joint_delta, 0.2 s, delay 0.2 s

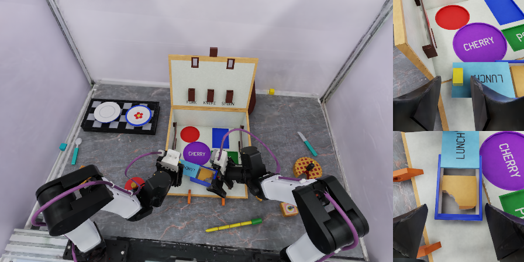R joints 26 96 35 20 -41 -31, 273 -54 45, 20 85 -50, 97 -23 0, 86. L joints -49 97 21 57 -33 -9, 304 85 64, 93 -24 -29, -26 -97 -2, 42. Camera -83 -12 884, 55 3 -83, 8 -100 2

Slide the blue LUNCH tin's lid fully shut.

R506523494537520521501 L505525507532505500499
